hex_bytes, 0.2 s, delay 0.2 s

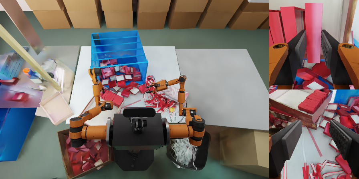R 143 1166 603, -82 57 -1, -1 0 100, 44. L -306 1312 654, 14 99 -8, -84 16 52, 21. Camera 1507, 2 89 46, 100 -2 0

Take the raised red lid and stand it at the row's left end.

8008008008008008005C28057E285E800800800BEA
